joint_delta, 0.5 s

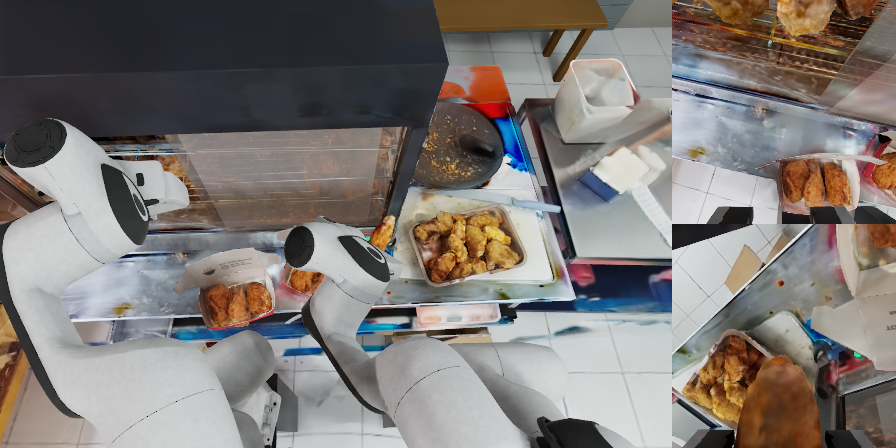R joints -1 -41 52 -158 -6 123 -53, 281 -67 275, 32 -52 -79, 65 73 -22, 39. L joints 31 -56 -5 -148 -8 103 62, 276 368 462, 19 4 -98, 22 -97 1, 24. Camera -82 33 1100, 46 -2 -89, -4 -100 1

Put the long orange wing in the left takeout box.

R495674565622494531496497 L500500500500500500500501
